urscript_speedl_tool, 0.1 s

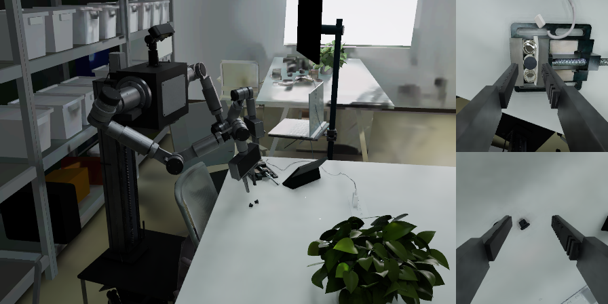R 98 794 1748, 20 95 22, 60 -30 74, 44. L 144 768 2105, 14 99 0, 31 -5 -95, 26. Camera 870, 0 34 94, 100 0 0

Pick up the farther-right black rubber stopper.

speedl(in_tool([-0.044, -0.062, 0.021, 0.23, -0.01, -0.86]), a=5) # right
rq_move(134) # right
speedl(in_tool([0.000, 0.000, 0.000, 0.00, 0.00, 0.00]), a=5) # left
rq_move(184) # left
